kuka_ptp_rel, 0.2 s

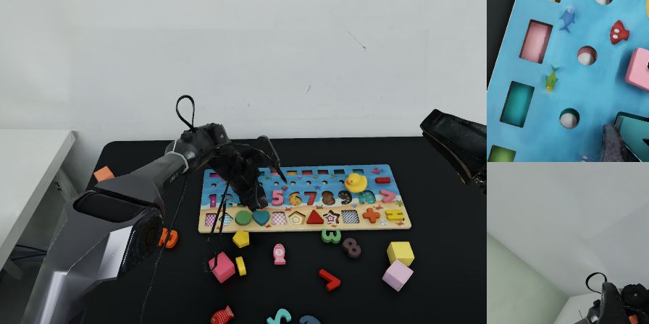R joints -3 65 -25 -53 -60 90, 301 -165 382, 76 64 12, 49 -44 -76, 39. L joints -20 152 -123 -26 53 67, 495 22 20, 9 -42 -91, -97 -25 2, 37. Camera 26 40 642, 68 2 -73, -3 -100 -5

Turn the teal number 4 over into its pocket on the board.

R: GRIP(39.2)
L: PTP_REL {A1 0.10, A2 -0.23, A3 -0.03, A4 0.05, A5 0.39, A6 -0.15}
L: GRIP(0.0)
